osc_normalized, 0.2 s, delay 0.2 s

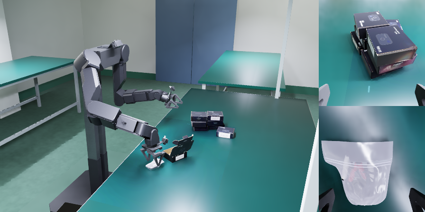R 492 -387 37, 10 -3 -99, 85 -52 10, 87. L 446 234 143, 94 0 -35, 0 -100 0, 99. Camera 998 -1660 851, -33 88 -34, 94 35 0

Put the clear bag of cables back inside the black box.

[-0.004, -0.001, -0.020, -0.011, -0.008, 0.001, -0.64, 0.000, 0.000, 0.000, 0.000, 0.000, 0.000, -0.98]
